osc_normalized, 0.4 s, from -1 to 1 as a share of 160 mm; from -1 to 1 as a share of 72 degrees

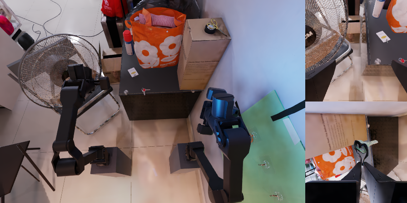R 151 -261 344, 76 -8 -65, -63 17 -76, 3. L 353 255 272, 73 0 -68, 1 -100 1, 86. Camera -123 -31 911, 47 -1 -88, -5 -100 -1

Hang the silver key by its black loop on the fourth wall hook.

[-0.407, -0.125, -0.073, -0.003, -0.121, -0.265, 1.00, 0.000, 0.000, 0.000, 0.000, 0.000, 0.000, -1.00]
